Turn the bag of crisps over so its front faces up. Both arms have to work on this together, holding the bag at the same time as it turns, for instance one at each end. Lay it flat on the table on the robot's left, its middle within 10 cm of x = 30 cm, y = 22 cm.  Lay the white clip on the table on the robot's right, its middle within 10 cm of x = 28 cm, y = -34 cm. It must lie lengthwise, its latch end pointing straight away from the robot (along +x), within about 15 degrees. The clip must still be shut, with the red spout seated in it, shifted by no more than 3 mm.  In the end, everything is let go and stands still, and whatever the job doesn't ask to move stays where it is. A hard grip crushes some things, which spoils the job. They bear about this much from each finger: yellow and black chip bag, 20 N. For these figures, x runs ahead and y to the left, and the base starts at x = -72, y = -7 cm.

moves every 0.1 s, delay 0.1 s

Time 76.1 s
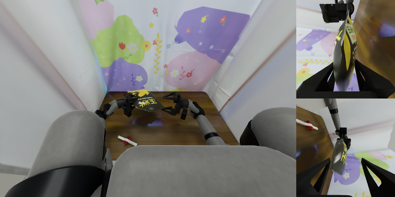C547 R520601335400499500501402522085e577602262 L486612350590517539491597477046e455604257

R499504499488501508500 L478510515500489504500
R500507498487501507500 L481511514501490503500e509500503
R499505498486501508500e504501490 L478515515501488504500e511500505
R499505499488501507500 L477514514501489504500
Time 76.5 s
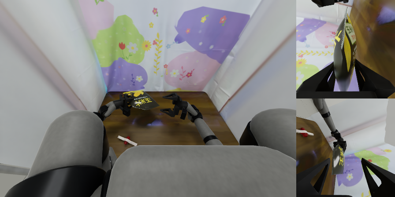C547 R519602334401486501513408538085e577603259 L476619356580525554487596475045e460605259

R499507499488502505495 L481512515501490503500
R499507499486502506495 L480514518501489503500e514497512
R498505497487502507500 L480512517502489503500e507498506
R498505497487502506500 L478513516501488504500
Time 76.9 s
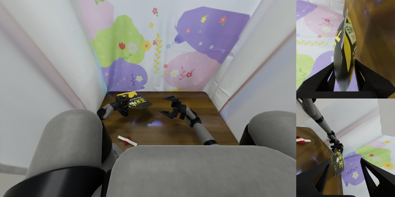C547 R519604334402480506520416551080e577604256 L468626361571528564486595473045e464605262

R498504498487503506500 L475513518501487505500
R499505498487502505500 L478512517501489504500e488499493
R499506498486503505496 L479513515501490504500e483499492
R498505498486503504495 L477516511501491505500
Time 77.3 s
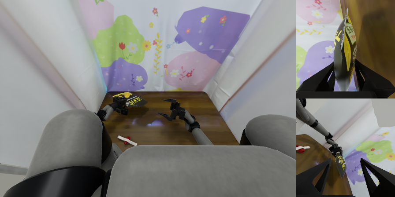C547 R518606334404474514529430565078e576606249 L459632369557531576485595473045e463605262

R498505498487503504500 L479518508500492505500
R499507498486503503500 L489515506500495502500
R499506498486504503500 L493512504500496501500
R499506497487503502500 L494511503500497502500
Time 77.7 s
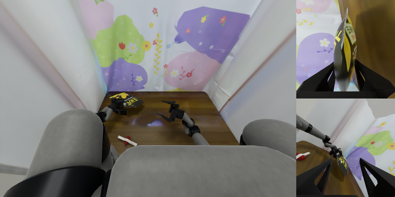C547 R517607333406472521534443575075e576607242 L453639371548534581484594470045e460605261

R499507498487503501500 L496507503
R499506499489503500500 L498506502
R499506498490503500500 L498506501
R499507498490503500500 L499503501
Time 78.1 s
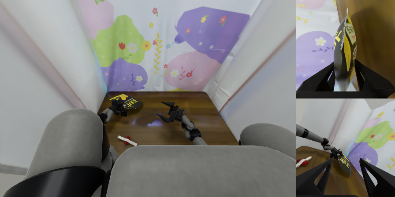C547 R516609333408474530539458582075e576607235 L452644371546534582484594470045e459604261

R499507498487504499495 L498502501
R498508498484505498495 L499502502
R499507497488504499500 L499501502
R501506498494502499500 L499498502
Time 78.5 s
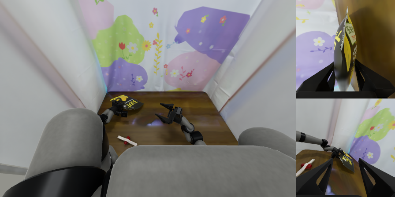C547 R515610332410479538543471586070e577607230 L452646371546534582483594470045e458604261

R502504501 L499497501
R503502501 L499497501
R503502501 L499497501
R503502501 L499498501
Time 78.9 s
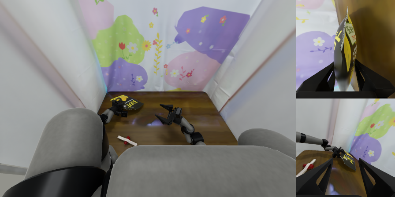C547 R514611332410480539543474586070e577606228 L452646372546534582483594470045e458604262

L499498501
hold
hold
hold
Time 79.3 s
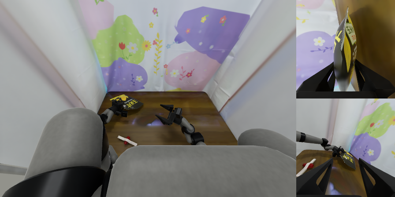C547 R515612332410481540543474586070e578606227 L451646372546534582483594470045e457604262

R498502500493502498500 L500499500499500500540
R497506499485505496500 L500499500500500500540
R496506496482506495495 L498500495493500503530
R497509495482505494495 L495501490487500507510
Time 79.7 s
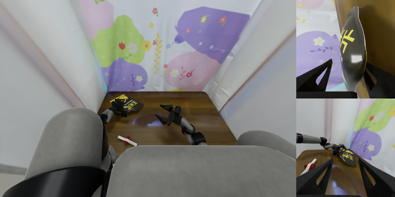C547 R514614332412490546547485587069e579605224 L451646372546537581482593468081e458604262

R497508496483505493495 L493498486486500508500
R497508497483505491500 L495501483485500507500
R496506496484504490500e518491503 L491504475486500506500
R495506496484504490500e520491509 L489503472488500506500e504504487
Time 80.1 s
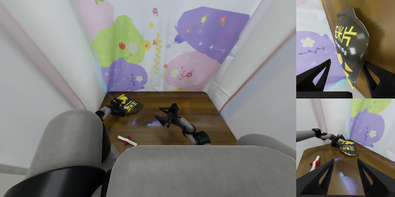C547 R514618331416513553554501584063e582603221 L447646366540557572471582451086e461605260

R494505496486502489495 L485500468491500504500e498504481
R495501498488502489495 L483497465494500503500
R496499499493501492500 L485498474496500502500
R499501500494500490500 L491489479498500500500
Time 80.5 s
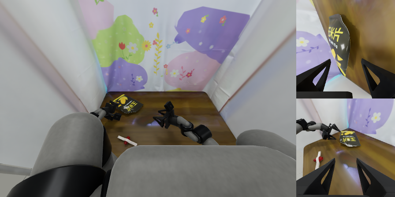C547 R512621330423536552559509580058e591599227 L441645355537566565468575443086e462607255

R497503499491501489500 L490479478498499498500e491502477
R497502499492499490500 L489479481e488501474
R499499502495500490500 L493480485496497498500
R496502498493500489500e502492529 L496472491495494495500
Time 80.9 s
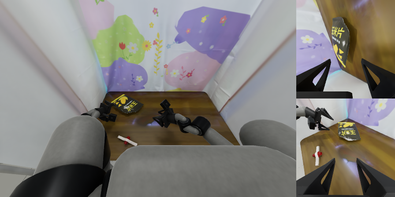C547 R512624329431555548562509578058e600593241 L437636348538567564472574439086e459608248

R495500499494500490500 L497470495497495495500
R497498503495500489495 L497472502496493494500
R495502500494499488495 L499469507494491493500
R494501500495499490500e493496527 L502469508495493493500e494498497
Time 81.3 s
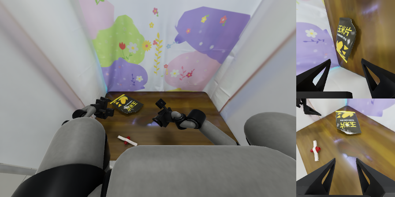C547 R512626328441568543563506577054e598592249 L436626349537567564483573433086e458608246

R492500500496498490500e489496528 L503470511496493492500e490496499
R489502497495497489500 L501469513495492492500
R487500498496498491500 L502473512495493493500
R480501496496497492500 L503469515497493492500e490494507
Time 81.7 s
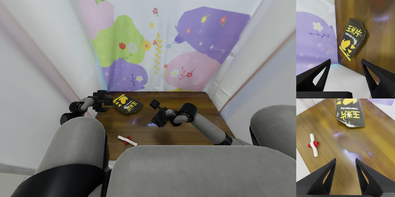C547 R509628326452580536562502578053e593593259 L436615353537568564500569427086e457607247

R474504492496496491500 L503468515496491491500e484493505
R473503492497496494500 L501471512496493494500
R470502493497496495500 L503470513496494493500
R468505491496496493500 L502470514495492491500e485490512
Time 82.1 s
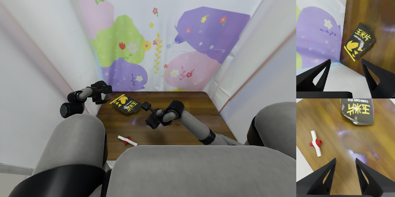C547 R501632323462588529559499581053e580597265 L436602360537567564518562424086e452605251

R465504489496495494500 L503469514496493492500e479488509
R465502490497495495500 L501481507498497498500
R465505489496495494500 L501493501
R466504488496495494500 L502499499e488480486
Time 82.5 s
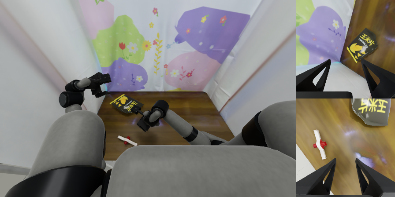C547 R490636319468592522555498584053e568598270 L437594364537567565528559424086e448602254

R466500489496495494500 L501500498e486475483
R465499488496495494500 L499498497
R466499488496495494500 L500497498
R465499488496495494500 L501500499
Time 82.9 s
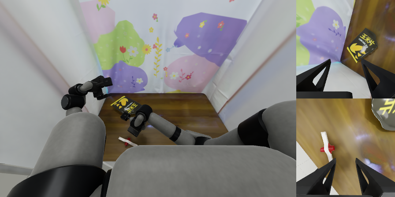C546 R478646317478596515550498586053e553597275 L439599367538567564525559423086e445602254

R466501487496495494500 L501503499e490487490
R468500488496496495500 L501503499e488490490
R478497493498497497500 L499502499
R482498493498497498500
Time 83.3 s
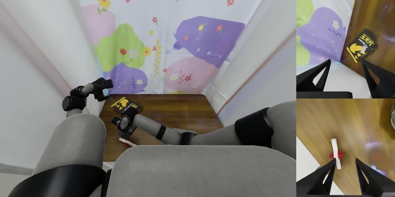C547 R467652318485598509545499589053e542596284 L437604371537567564527558423086e444603256

R483500493498497498500
R483501493498498497500
R484499494498498498500
R485498494 Le490496496
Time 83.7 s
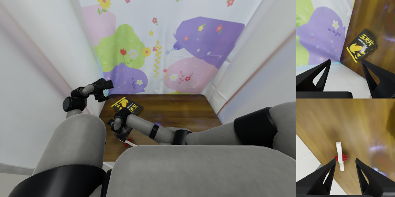C547 R462654316489599506543499590053e535593285 L437605371537567564527558423086e443603256

R488499495499498500500 Le490496496
R489500495499498500500
R490500496499498499500
R490498497e488497499 L500498500
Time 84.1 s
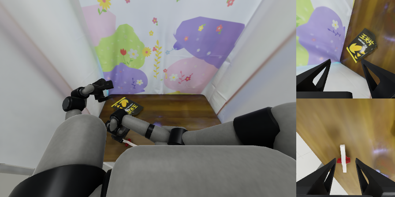C547 R459655314491600504541499591053e531591286 L437606371537567564527558423086e441602255

R490497497499499500500e490498498 L500498500
R493498494 L500498500
R496498496 L500498500
R498499497 L500498500
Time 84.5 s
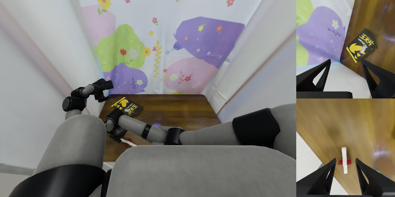C547 R457655314492600504541499591053e528590285 L437606371537567564527558423086e441602255

R499499497
R498498498
R498498498
R499498498
hold
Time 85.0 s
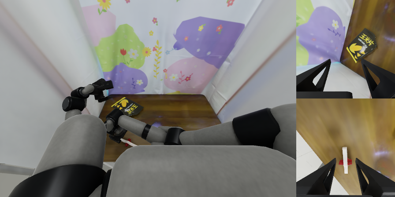C547 R456655314492600504540500592053e527589285 L437606371537567564527558423086e441602255

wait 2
R499509499500498500500
R499519498500496500500
R501520501500496500495
R501515504501498500495
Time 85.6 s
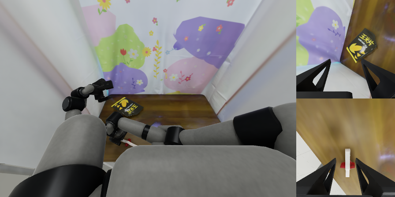C547 R456660312491600502537502593052e527588286 L437606371537567564527558423086e441602255

R500512504501499500493
R499512502501500500493
R498508503501500501493e497499497
R498504502
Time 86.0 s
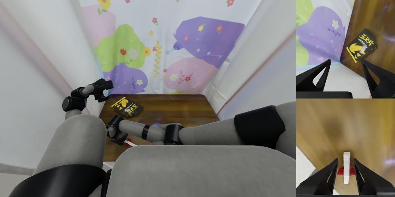C547 R457667313492600503535500594041e526587287 L437606371537567564527558423086e441602255

R497501499499500501493
R498500500500501501495
R498498501500501501493
R499498501500501501493
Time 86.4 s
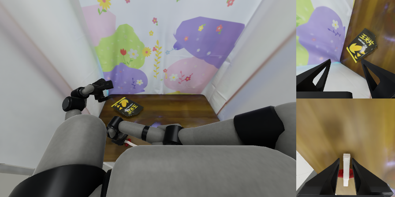C547 R456668312492600502535501594033e526587287 L437606371537567564527558423086e441602255

R499498502500501500493
R499498502500501500493
R499498501500500501493
R500498501500500501493
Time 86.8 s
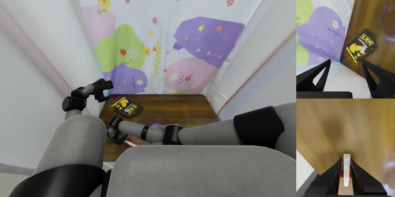C547 R456668312491600502535501594019e526587287 L437606371537567564527558423086e441602255

R501499501500500500493
R500499500500500500493
R499498500500500500494
R499498500500500500495
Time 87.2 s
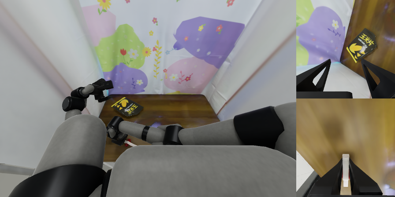C547 R456668312491600502535501594015e526587287 L437606371537567564527558423086e441602255

R499498500500500500495
R500492500500500500507
R500485500
R500476500
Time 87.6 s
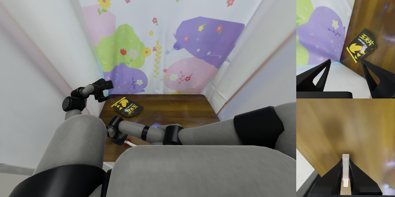C547 R456667312491600502535501594015e526587287 L437606371537567564527558423086e441602255

R501472501
R502483502
R503495501
R505501500
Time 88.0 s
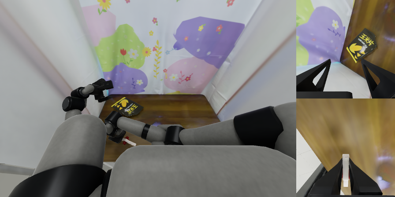C547 R455658313490599502535501594015e527588287 L437606371537567564527558423086e441602255

R504501500
R503500500
R503499500
R503499500
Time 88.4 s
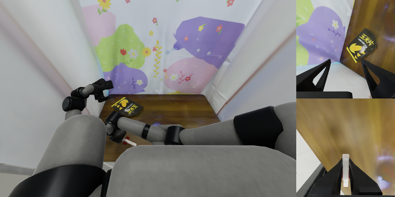C547 R455658312490600502535501594015e528588287 L437606371537567564527558423086e441602255

R502499500
hold
R500498501
R500498500
R499498500
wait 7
R500498500
R500498500
hold
hold
hold
hold
R514496505500494500500
R528493510500489500500
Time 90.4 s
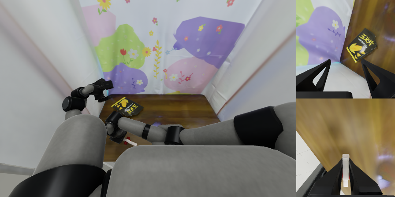C547 R456659313491600502534501594015e529588288 L437606371537567564527558423086e441602255

R535494515501488498500
R537497515502487498500
R536497513501486499500
R534497514501487499500
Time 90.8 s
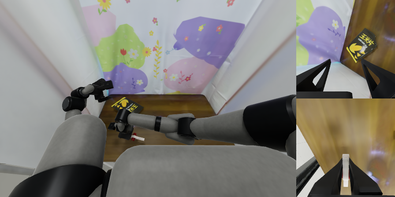C547 R468657317491600501517501598015e542582296 L437606371537567564527558423086e441602255

R535498516501487499500e530464524
R535498513500486500500e530461521
R535497516501488499500
R536498517501488499500
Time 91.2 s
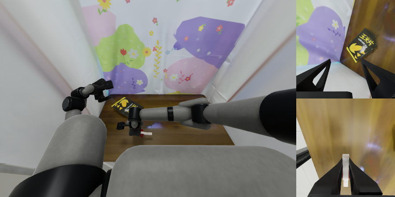C547 R481656321490600499499500600015e554570305 L437606371537567564527558423086e441602255

R535499513500486499500
R535498513501487499500
R535497515501487499500
R536498513500486499500
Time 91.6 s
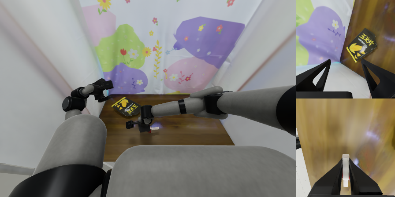C547 R495656326490599498478500598015e564558308 L437606371537567564527558423086e441602255

R535498513500488499500
R535497514501488499500
R535497512500486499500
R534498511500487499500
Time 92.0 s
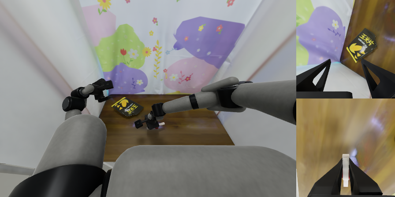C547 R506656331490599497463500593015e571551308 L437606371537567564527558423086e441602255

R536498513500487499500
R538499513500486499500
R538499513501488498500
R538499513501488498500
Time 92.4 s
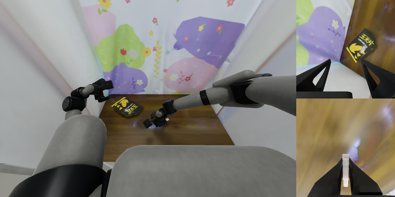C547 R518656335490599495446499584015e577544307 L437606371537567564527558423086e441602255

R537498512500486498500
R536498512500488498500
R538498513500488498500
R538499511499486498500
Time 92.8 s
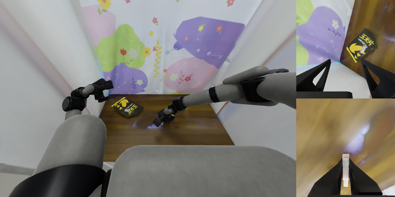C547 R530656340491599494432498573015e581540305 L437606371537567564527558423086e441602255

R537500510500488498500
R538499511500488498500e510498495
R537499510500486499500
R534499512500488499500
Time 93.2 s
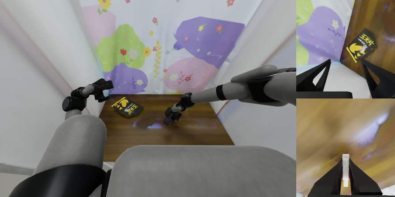C547 R543656344493600493419499559015e584539304 L437606371537567564527558423086e441602255

R535500510500488499500
R532499511500487500500
R530499511500488500500
R531500511500488500500
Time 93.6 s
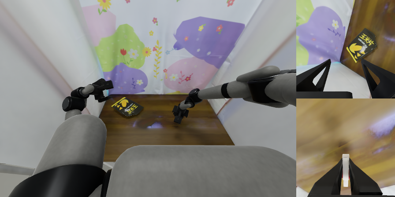C547 R558656349496600492410500544015e584540303 L437606371537567564527558423086e441602255

R529500510499486500500
R528500509499487500500
R528500509500487500500
R528501509500486500500
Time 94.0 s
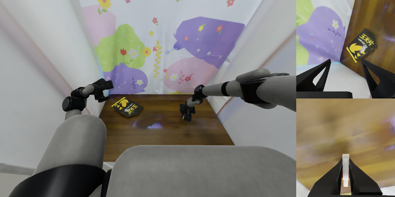C547 R571656354497600492404500527015e581543305 L437606371537567564527558423086e441602255

R527501508499488500500
R526504508499488500500
R522507507499488500500
R513509501498491500500e495517506
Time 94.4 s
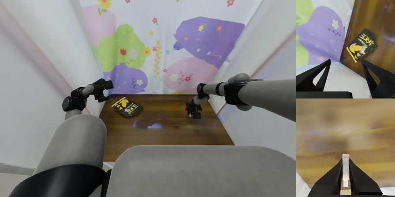C547 R585656360500600493400500509015e574550308 L437606371537567564527558423086e441602255

R505515497497494501500e523517498
R509517498498496500500
R519518494498498497500
R515517491498499498500
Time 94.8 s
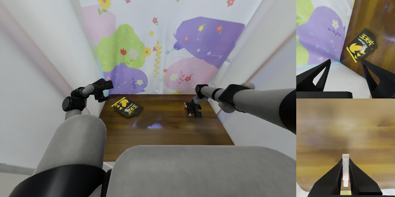C547 R588660362499600493400499501015e577558308 L437606371537567564527558423086e441602255

R504514492e514520490
R500510498e512519492
R502510500
R506510496
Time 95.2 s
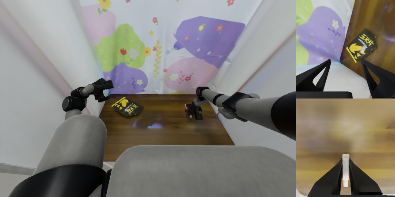C547 R587663361498600493400498500015e581564305 L437605371537567564528557423086e441602255

R505512497
R503510499
R503507499
R503504499
